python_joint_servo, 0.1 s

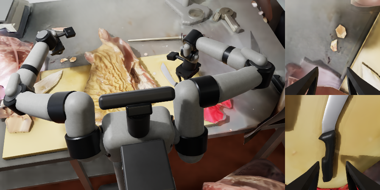R joints -60 67 -60 -112 60 76 -20, 368 -266 88, -4 7 -100, 62 -78 -8, 41. L joints -50 45 -37 -85 -11 37 -61, 613 296 131, 41 -7 -91, -86 -36 -36, 43. Camera -364 48 1040, 58 -9 -81, -16 -99 0
right.servo_j([-1.053, 1.176, -1.047, -1.953, 1.053, 1.328, -0.357])
right.gripper.move(0.041)
left.servo_j([-0.880, 0.792, -0.640, -1.485, -0.185, 0.637, -1.056])
left.gripper.move(0.043)

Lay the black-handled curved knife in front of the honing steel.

right.servo_j([-1.014, 1.163, -1.056, -1.939, 1.053, 1.301, -0.330])
right.gripper.move(0.042)
left.gripper.move(0.044)
